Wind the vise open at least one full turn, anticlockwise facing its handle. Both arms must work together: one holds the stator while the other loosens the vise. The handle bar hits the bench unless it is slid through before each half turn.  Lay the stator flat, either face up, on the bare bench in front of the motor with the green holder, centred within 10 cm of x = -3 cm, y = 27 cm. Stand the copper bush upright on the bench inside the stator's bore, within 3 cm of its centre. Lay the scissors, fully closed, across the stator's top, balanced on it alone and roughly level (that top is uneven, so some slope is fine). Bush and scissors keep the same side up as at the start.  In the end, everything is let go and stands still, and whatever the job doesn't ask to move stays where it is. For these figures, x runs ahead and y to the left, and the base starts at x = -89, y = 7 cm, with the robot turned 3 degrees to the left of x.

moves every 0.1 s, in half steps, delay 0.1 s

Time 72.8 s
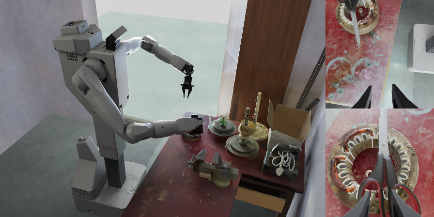C534 R557823649498580560600500503027e457768577 L547796719487579440402500521024e470727815 E500542

R504400455508514498500
R499406437513526496500
R485428425516532497500
R471456423515532500500
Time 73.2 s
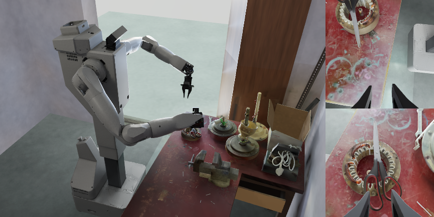C534 R558801640510574566599496489027e451766567 L547796719487579440402500521024e470727815 E500542

R465468429517532501500
R467460435519532500500
R480472458511520501500
R490488482
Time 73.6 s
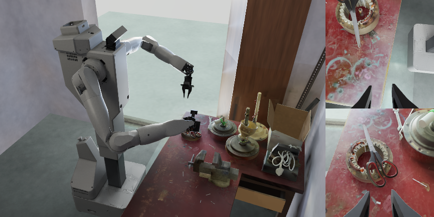C534 R553797629523568570595499469027e438770559 L547796719487579440402500521024e470727815 E500542

R499492503
R501488504
R503486501
R502490499
